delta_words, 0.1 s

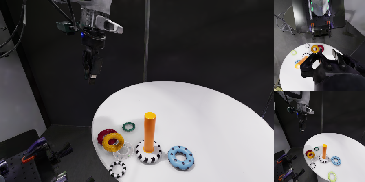R -171 209 476, -21 97 -15, -55 1 84, 48. Camera 503, 0 48 88, 100 0 0

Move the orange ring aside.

R right 12 down 40 near 5 tipaway 3 cw 2 open 1
